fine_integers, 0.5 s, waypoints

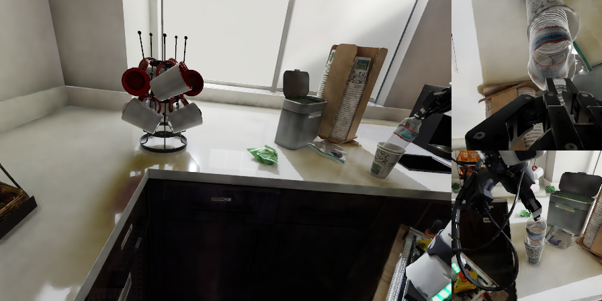R 196 -357 253, 48 -14 -86, 52 84 16, 15. Camera 176 652 389, 60 -68 -43, -71 -70 11
19602,-35677,25278,7725,24971,176,1525

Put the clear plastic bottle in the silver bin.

21618,-35093,35998,6649,25451,-772,37
